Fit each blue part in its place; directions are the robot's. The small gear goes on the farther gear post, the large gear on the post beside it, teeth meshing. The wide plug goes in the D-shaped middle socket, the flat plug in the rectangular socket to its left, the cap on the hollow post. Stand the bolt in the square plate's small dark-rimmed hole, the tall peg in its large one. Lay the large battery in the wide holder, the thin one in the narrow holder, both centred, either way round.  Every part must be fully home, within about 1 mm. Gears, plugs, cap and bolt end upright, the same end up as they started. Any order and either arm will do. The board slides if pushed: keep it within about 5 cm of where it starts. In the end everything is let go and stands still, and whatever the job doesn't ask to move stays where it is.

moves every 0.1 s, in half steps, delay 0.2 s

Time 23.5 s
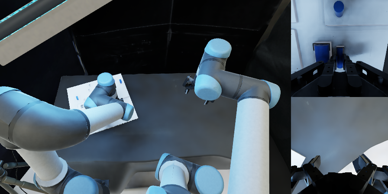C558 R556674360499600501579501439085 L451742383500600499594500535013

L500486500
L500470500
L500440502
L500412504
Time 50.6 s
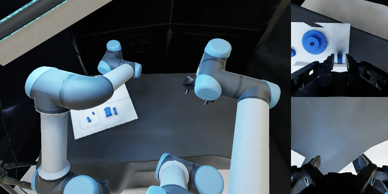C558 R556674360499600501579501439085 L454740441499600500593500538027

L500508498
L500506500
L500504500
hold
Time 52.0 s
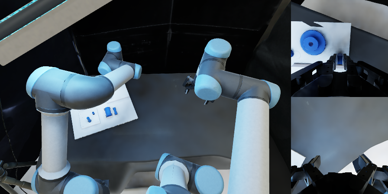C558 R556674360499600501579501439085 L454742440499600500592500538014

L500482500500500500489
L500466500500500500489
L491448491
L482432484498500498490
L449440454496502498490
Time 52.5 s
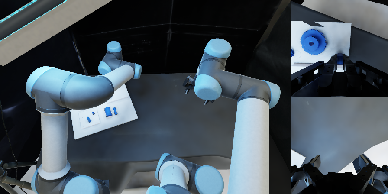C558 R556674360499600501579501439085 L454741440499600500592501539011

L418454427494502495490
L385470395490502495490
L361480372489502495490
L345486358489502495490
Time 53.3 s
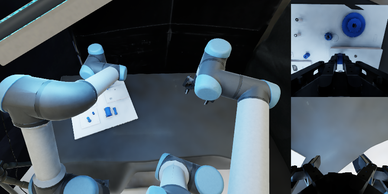C558 R556674360499600501579501439085 L432734420502600493593501537011

L358496368489502495490
L391510397492502495490
L418524423494500497490
L449530452
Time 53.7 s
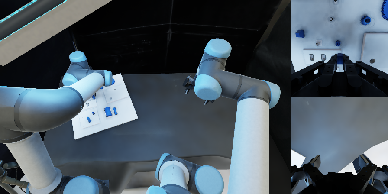C558 R556674360499600501579501439085 L414734403504599488593501536011

L469532472
L483522486
L489516493
L492508497
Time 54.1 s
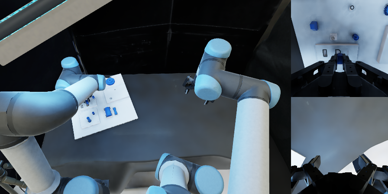C558 R556674360499600501579501439085 L407737395505599486594501535011

L494504497
L496502500
L496500500
L496500500
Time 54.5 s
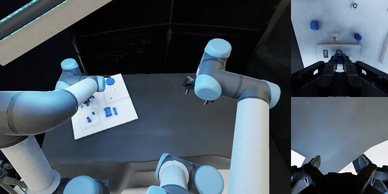C558 R556674360499600501579501439085 L406739395505599486593501536011

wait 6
L500502500
L500504502
L500504502
L500506502
L500504502
L500504504
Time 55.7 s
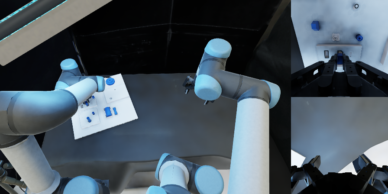C558 R556674360499600501579501439085 L405739395505599486593501536011

L500502504
L499502506
L499502506502500500490
L499502506504500500490
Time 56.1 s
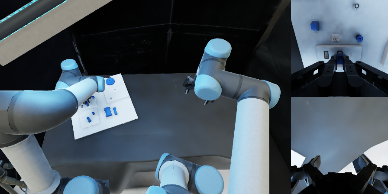C558 R556674360499600501579501439085 L405740395505599485593501536011

L500502504508500501490
L500502502510500503490
L500504498513500506490
L502502498517500506490
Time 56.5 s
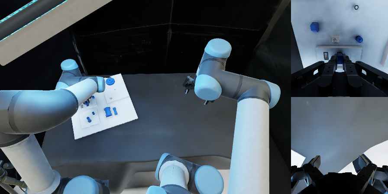C558 R556674360499600501579501439085 L405740395504599487593501536011

L502500498519500508490
L502500498515500506490
L502500498513500506490
L502500498513500506490
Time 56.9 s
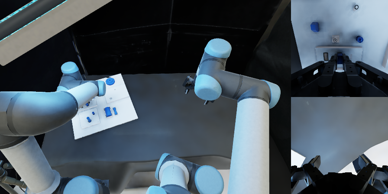C558 R556674360499600501579501439085 L405741395502600493593500536011

L502502498511500505490
L502500498510500503490
L502502500508500503490
hold
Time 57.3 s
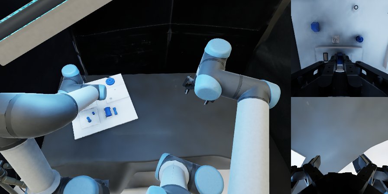C558 R556674360499600501579501439085 L405742395500600498593500536011

hold
hold
hold
hold
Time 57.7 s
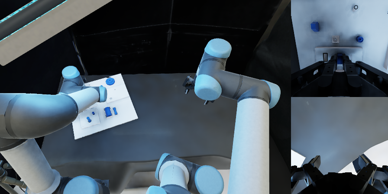C558 R556674360499600501579501439085 L405742395500600500593500536011

hold
L500498500500500500515
L500498500500500500515
L500498500500500500515
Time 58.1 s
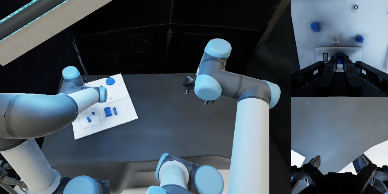C558 R556674360499600501579501439085 L405742395499600501593500536011

L500500500500500500515
L500482500500500500511
L500466500
L489452507
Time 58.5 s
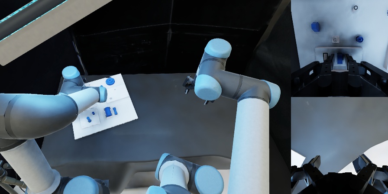C558 R556674360499600501579501439085 L405742395499600501593501536026

L478440516
L442452538
L407468558
L392482569
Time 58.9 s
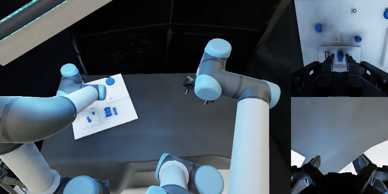C558 R556674360499600501579501439085 L404737395499600501593501536026

L385496572
L407512556
L431524539
L457524523
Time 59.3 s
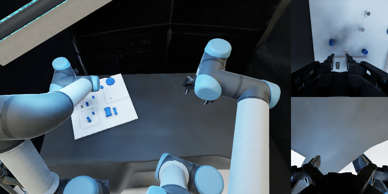C558 R556674360499600501579501439085 L393734403499600501593501536026

L475520511
L485514506
L492510503
L494508501
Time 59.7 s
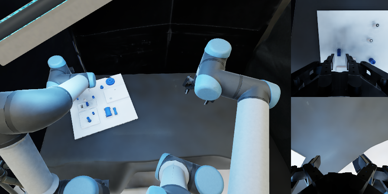C558 R556674360499600501579501439085 L387736406499600501593501536026

L496506502
L498504502
hold
hold
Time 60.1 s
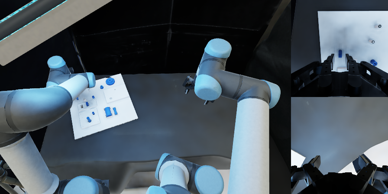C558 R556674360499600501579501439085 L386737407499600501593501536026

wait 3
L502504500
L502510500
L502522500498500498500
L502532500
L502534498
L500530498
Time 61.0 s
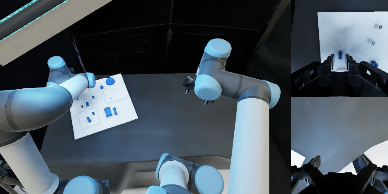C558 R556674360499600501579501439085 L386738407499600501593500536026

L500522498
L500516496
L500510496
L500506496
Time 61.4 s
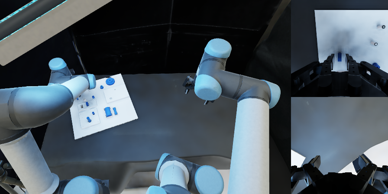C558 R556674360499600501579501439085 L387741407500600500593500536026

L498504496
L498504496
L498504496
L500504498
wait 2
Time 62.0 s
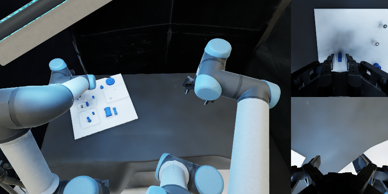C558 R556674360499600501579501439085 L386742407500600500593500536026

hold
hold
L500498500502500500474
L500498500502498500474
L500498500502500500474
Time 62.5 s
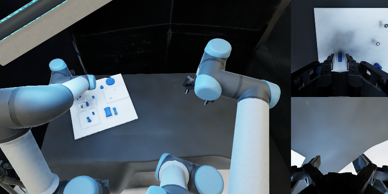C558 R556674360499600501579501439085 L386742407500600500593500536026

hold
L500496502500500500484
L500496502500500500491
L500480502500500500491
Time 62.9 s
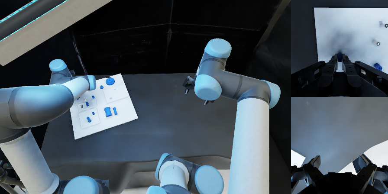C558 R556674360499600501579501439085 L386743407500600500593500536009

L500466502500500500491
L505446494498500500491
L509430487496500500491
L529440457487500494491
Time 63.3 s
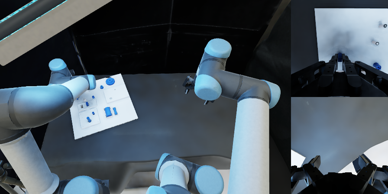C558 R556674360499600501579501439085 L386741407500600500593500536009

L548454429479502492491
L560478412475502489491
L567496405473502489491
L555518424479502492491
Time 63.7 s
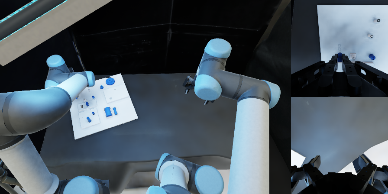C558 R556674360499600501579501439085 L389734402502600496593500536009

L540532444487502494491
L524536466492500497491
L514536481
L509528491
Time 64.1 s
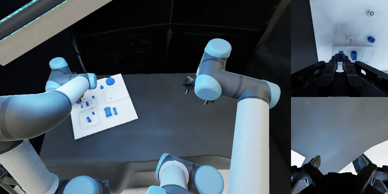C558 R556674360499600501579501439085 L395735393505599487593500536009

L506522497
L504514498
L504510498
L504508498
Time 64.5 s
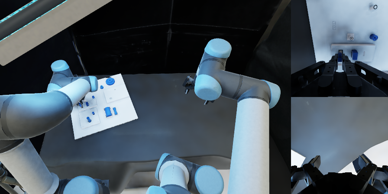C558 R556674360499600501579501439085 L396738391506599486593499536009

L504508498
L502506498
L502504500
hold
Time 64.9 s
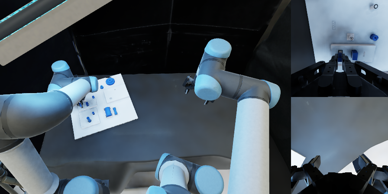C558 R556674360499600501579501439085 L397739391506599486593500536009

hold
hold
hold
hold
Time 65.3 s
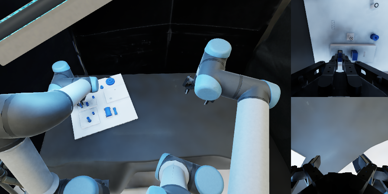C558 R556674360499600501579501439085 L397739391506599486593500536009

L500500500
L500502500
L500504500
L500504500
L498506502
L498504502
L498504504
L498504504
L498504504
L498504504502500502491
L498504502506500503491
